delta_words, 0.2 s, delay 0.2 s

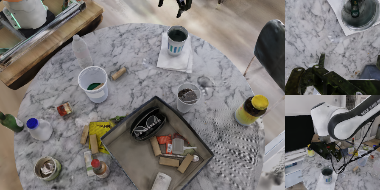R 107 645 701, -17 97 -19, 75 0 -66, 88. Camera 897, 0 89 45, 100 0 0

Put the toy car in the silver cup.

done
